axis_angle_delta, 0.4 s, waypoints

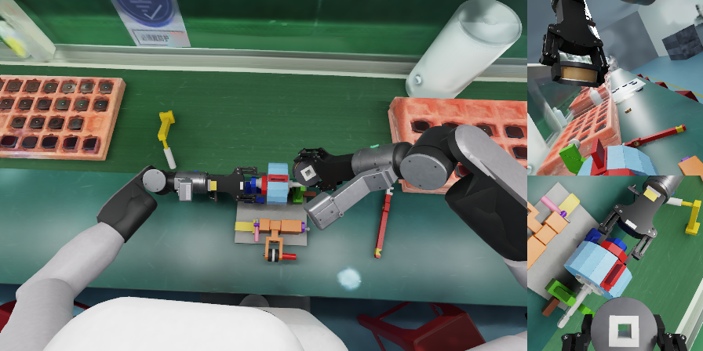R 351 -120 278, 21 54 -82, 66 53 52, 58. L 358 -14 149, 0 -100 0, -90 0 -43, 47. Camera 142 -32 841, 33 1 -94, 4 -100 0

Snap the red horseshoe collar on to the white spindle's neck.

right position: 0.0 0.0 0.0; rotation: -0.08 -0.37 -0.93 0.1; gripper: 4.2
left position: 0.2 -0.1 -0.7; rotation: 0.69 -0.22 -0.69 0.2; gripper: 3.2
